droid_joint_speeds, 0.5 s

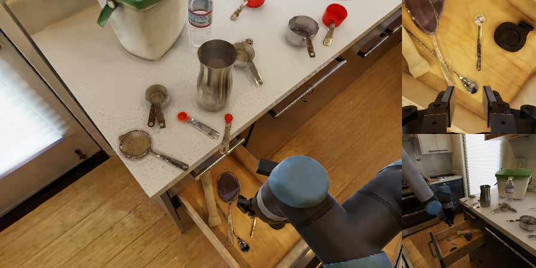R joints -186 -54 126 -162 -90 50, 481 86 -98, 0 0 -100, -83 -56 0, 27. Camera 488 268 552, 35 -29 -89, -64 -77 0

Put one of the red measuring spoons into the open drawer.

[0.01, -0.20, -0.43, 0.63, 0.00, -0.09, 0.68]
